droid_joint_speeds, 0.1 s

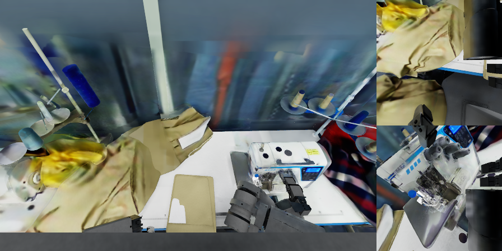R joints 114 -112 30 49 -2 -118 52, 303 -372 152, 97 -13 -22, 21 -8 97, 116, tips -104 -17 160, -175 -140 145, -155 -165 147, -51 -80 43, -35 -101 41. L joints -119 -48 12 128 29 -38 148, 94 233 151, 17 51 -85, 86 -49 -12, 139, tips -106 17 159, -183 167 132, -160 190 133, -47 83 40, -29 104 40. Torso joints 14. Base. Camera 33 1 852, 65 0 -76, 0 -100 0

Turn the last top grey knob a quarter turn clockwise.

[0.00, 0.00, 0.00, 0.00, -0.06, 0.00, 0.00, 0.30, 0.000, 0.000, 0.000, 0.000, 0.000, 0.000, 0.000, 0.000, 0.000, 0.000, 0.000, 0.000, 0.000, 0.000, 0.000, 0.00, 0.00, 0.00, 0.00, 0.00, 0.00, 0.00, 0.18, 0.000, 0.000, 0.000, 0.000, 0.000, 0.000, 0.000, 0.000, 0.000, 0.000, 0.000, 0.000, 0.000, 0.000, 0.000, 0.000, 0.000, 0.000, 0.00]
